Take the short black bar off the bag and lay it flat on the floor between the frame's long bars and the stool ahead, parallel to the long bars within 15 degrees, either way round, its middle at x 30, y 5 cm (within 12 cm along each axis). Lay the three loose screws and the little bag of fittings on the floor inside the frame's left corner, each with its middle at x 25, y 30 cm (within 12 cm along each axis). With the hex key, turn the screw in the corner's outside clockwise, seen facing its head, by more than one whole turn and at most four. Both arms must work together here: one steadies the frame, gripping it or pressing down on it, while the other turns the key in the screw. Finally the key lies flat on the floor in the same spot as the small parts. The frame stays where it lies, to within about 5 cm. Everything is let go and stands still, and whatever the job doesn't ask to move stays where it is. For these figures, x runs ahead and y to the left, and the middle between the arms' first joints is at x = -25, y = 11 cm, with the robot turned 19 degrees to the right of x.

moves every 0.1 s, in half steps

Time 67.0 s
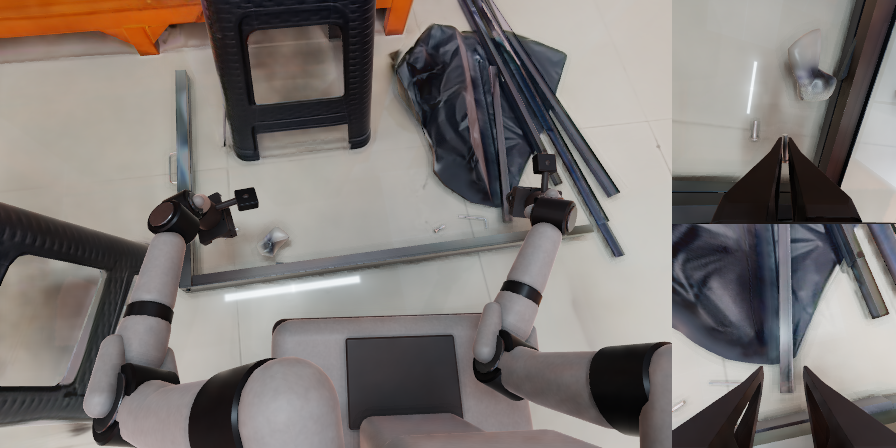C572 R620715337503587550600500494040e572654243 L450717313531595490533480408006e445630235

L500568513
L508564509
L506542513
L506524515
L501506515504502501515
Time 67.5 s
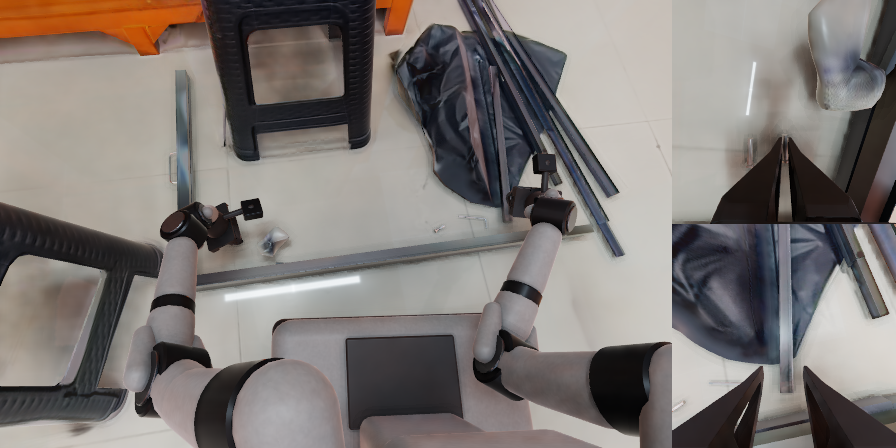C572 R620715337503587550600500494040e572654243 L451730312532594489532479408007e452634241

L500498513503502503515
L497496509503500503512
L495496509
L497498508
L498498506
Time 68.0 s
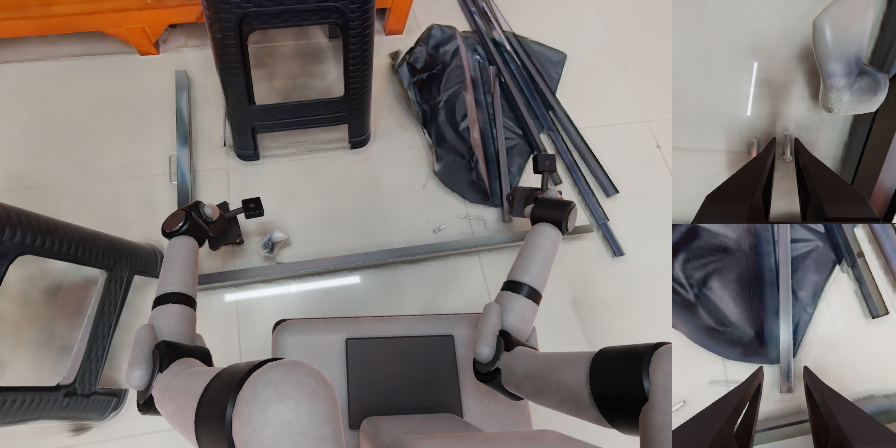C572 R620715337503587550600500494040e572654243 L451730313531595490532480407019e453634241

L497500503
hold
hold
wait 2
L499478502
L500458500
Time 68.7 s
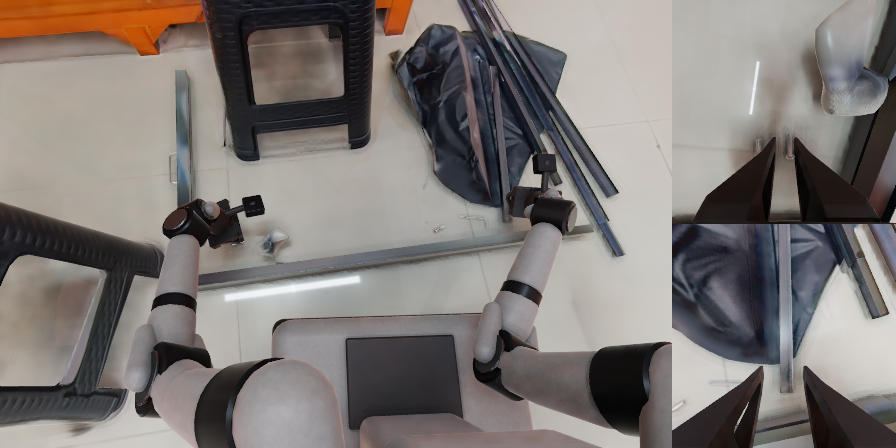C572 R620715337503587550600500494040e572654243 L451729314530595491532482407019e452634241

L507434498
L510426491
L545442486497504497500
L572456488497504497500
L609482490497504495500
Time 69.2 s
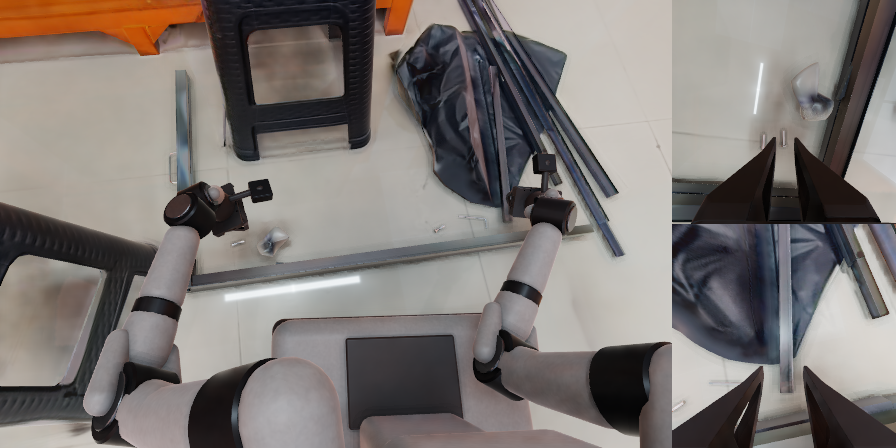C572 R620715337503587550600500494040e572654243 L460710317529595494532484406019e445630235

L633496494500504494500
L645504496500504494500
L645502502502504494500
L641498508504504495500
L642488516506506496500
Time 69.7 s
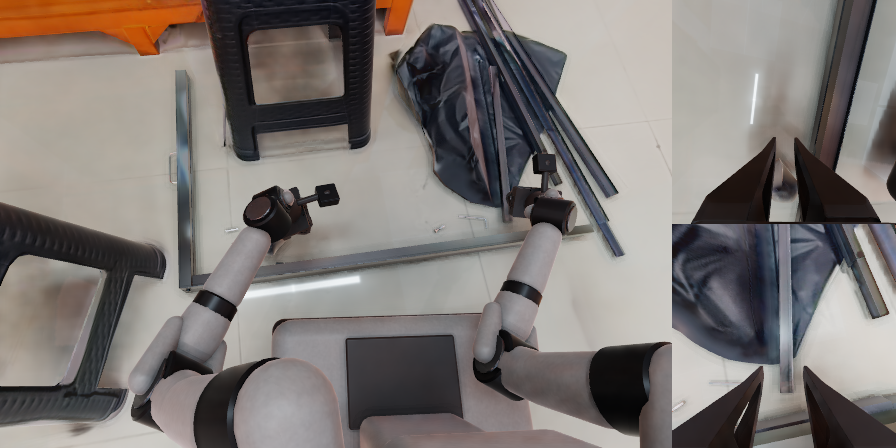C572 R620715337503587550600500494040e572654243 L495712315533594492528483406019e454636238

L642488516506506496500
L645490513506504496500
L642492512506504496500
L642494510504504495500
L642492512504504495500
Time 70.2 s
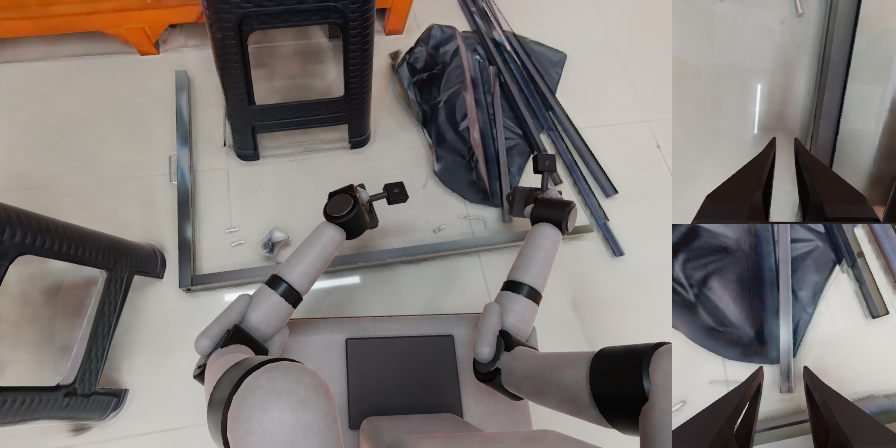C572 R620715337503587550600500494040e572654243 L530711318535593495524486404019e471642247

L644490513504504495500
L644490511504504495500
L644490511506504496500
L640494509506504496500
L633500507503504497500
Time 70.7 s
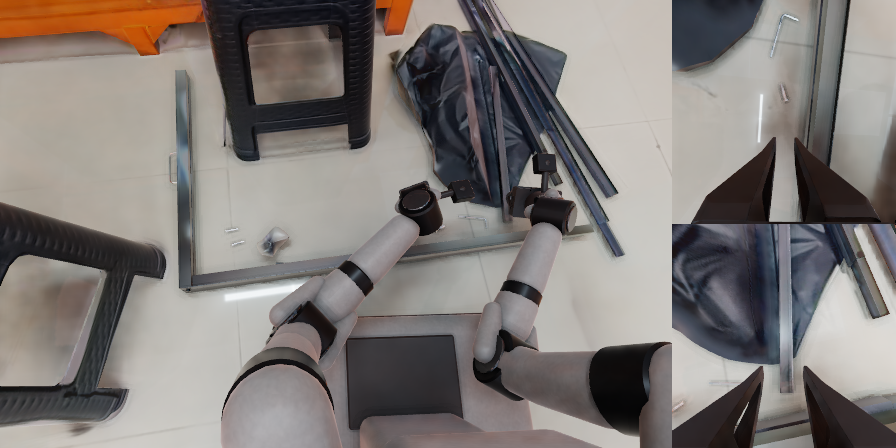C572 R620715337503587550600500494040e572654243 L564711320537593497522489403019e494643255

L604518504
L580534500501504496500
L544546496
L515556494
L504536495
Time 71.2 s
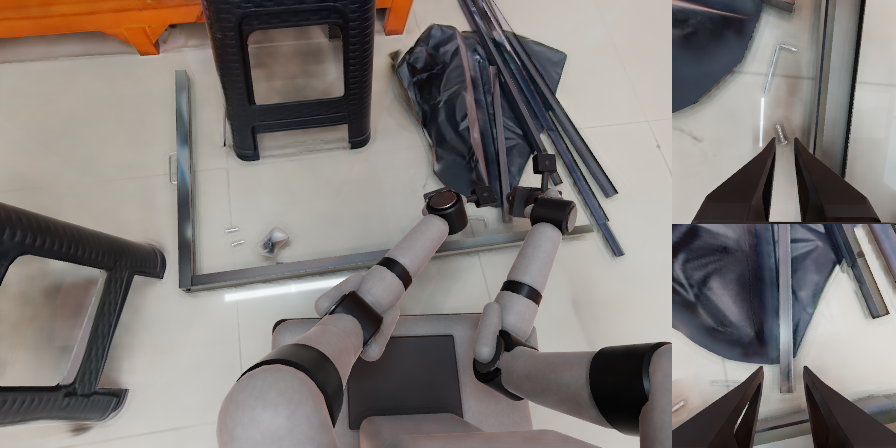C572 R620715337503587550600500494040e572654243 L576721321538593498520489403019e509641258

L504512493
L508494501
L508496501
L504498499
L504498499
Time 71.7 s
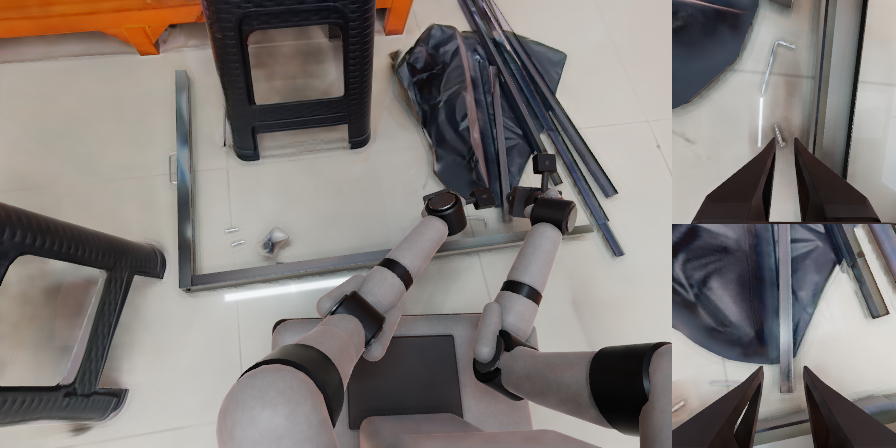C572 R620715337503587550600500494040e572654243 L577721321538592497520489403019e510641257

hold
hold
L500506500500498500500
L499512502500496500500
L500516500500494500500
L499518497498492499500
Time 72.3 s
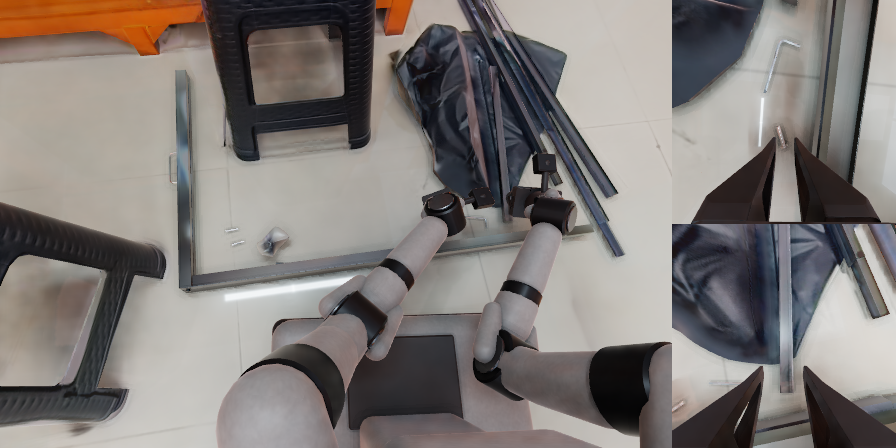C572 R620715337503587550600500494040e572654243 L577723321538592499522490403019e511640257

L501516498498492499500
L500516500500492500500
L502514501500494500500
L501514498
L501516498
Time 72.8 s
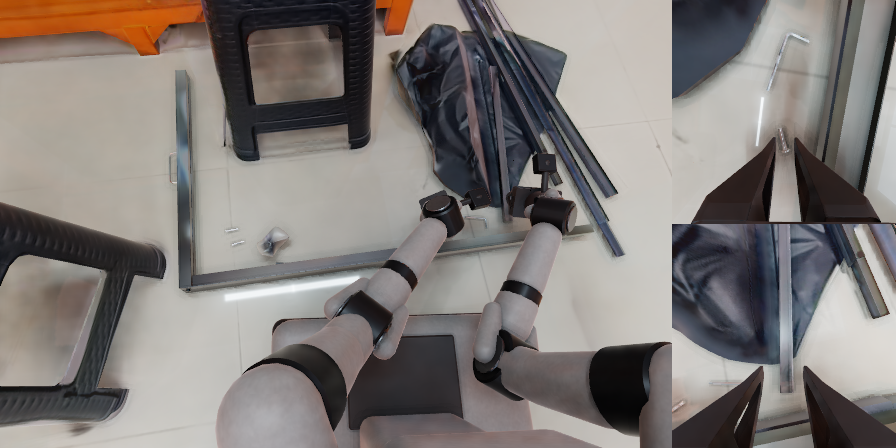C572 R620715337503587550600500494040e572654243 L577726322538592501527490404019e513640257

L501516496
L501516496
L503514499
L501512498
L502506501
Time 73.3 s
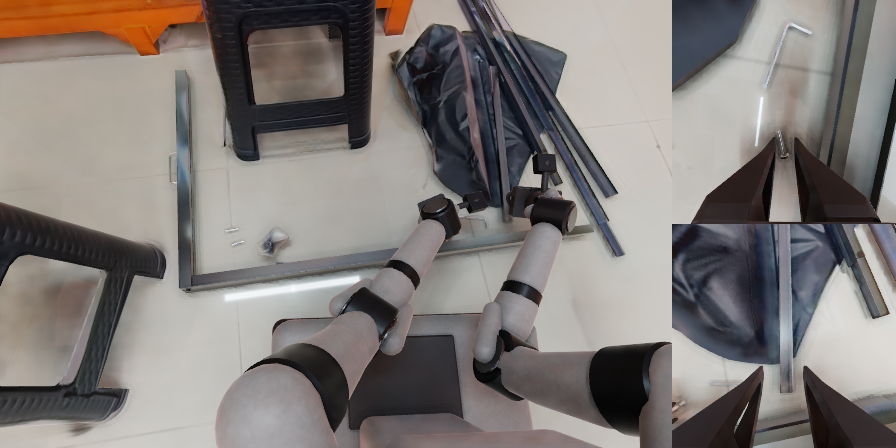C572 R620715337503587550600500494040e572654243 L577730321538592500527489404019e515639258

L501504503
L500504500
L500504500
hold
L500504500
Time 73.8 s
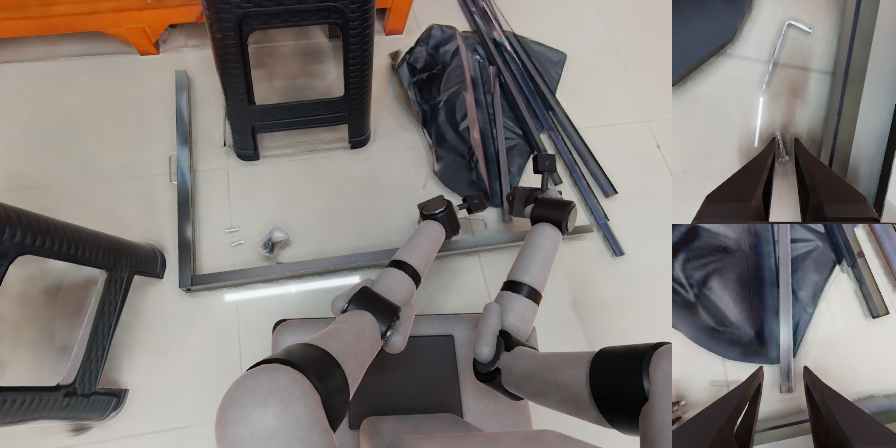C572 R620715337503587550600500494040e572654243 L577731321538592500527489404019e516639259

L499504502
L499504502
L497504501
L498506499
L500500500
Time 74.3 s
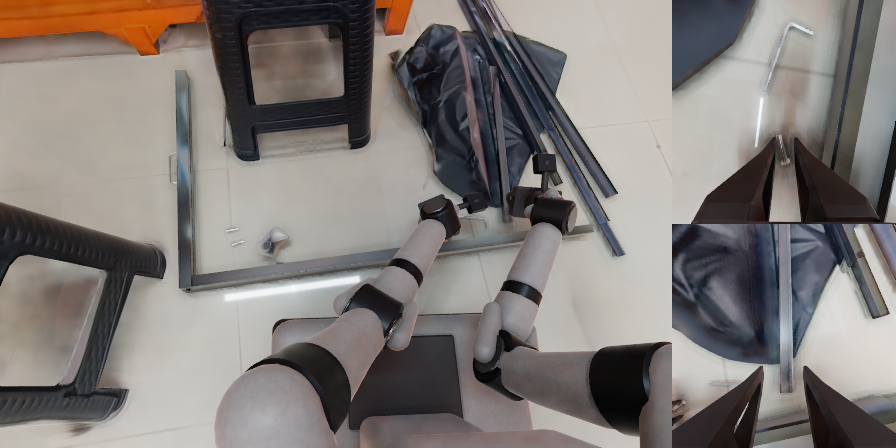C572 R620715337503587550600500494040e572654243 L578731321539592500527489404019e517638259

hold
hold
hold
L500500500500500500481
hold
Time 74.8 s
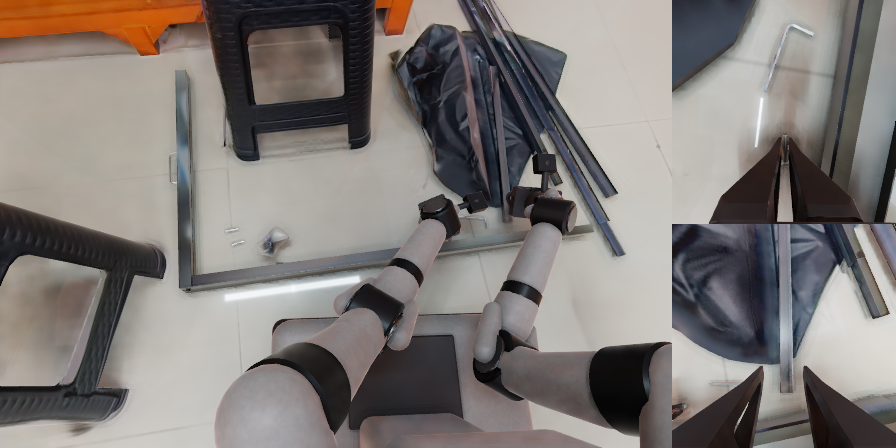C572 R620715337503587550600500494040e572654243 L578731321539592500527489404007e517638259

L500500500500500500512
L500500500500500500514
L500500500500500500511
hold
hold
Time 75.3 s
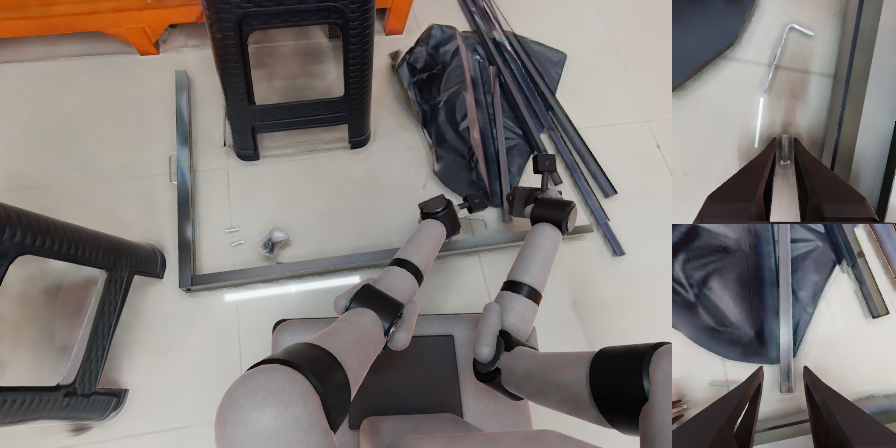C572 R620715337503587550600500494040e572654243 L578731321539592500527489404018e517638259

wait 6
L500500500500500500482
L500500500500500500482
L500500500500500500494
L500500500500500500495
L500500500500500500495
hold
hold
hold
hold
L500488500
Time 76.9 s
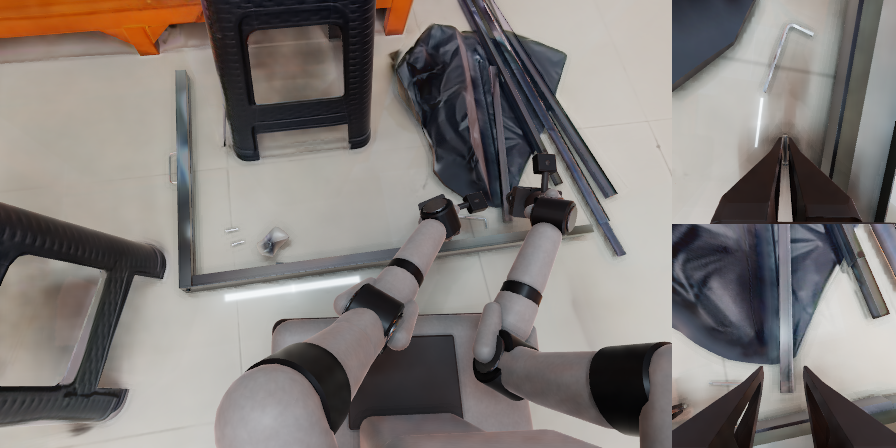C572 R620715337503587550600500494040e572654243 L578730322539592501527490404006e516638259

L500476500
L502448501
L495434496
L495416496
L493406496
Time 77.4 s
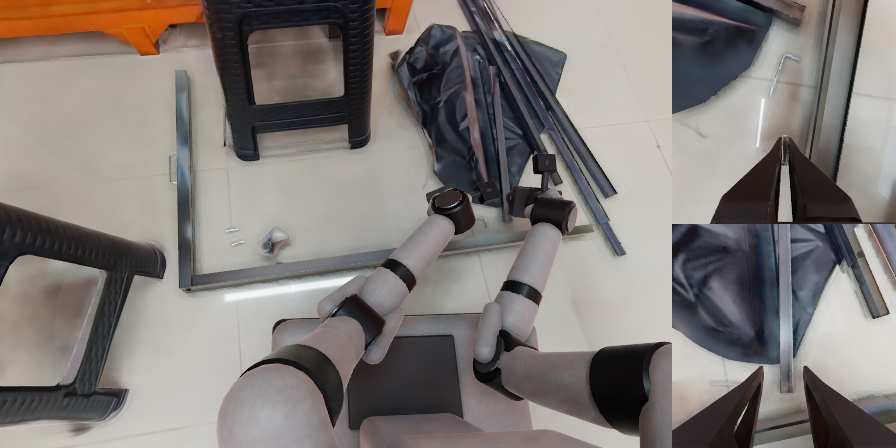C572 R620715337503587550600500494040e572654243 L578714322539592501527490404006e510641257

L496440501
L497482501
L496506494
L496506492
L500504494
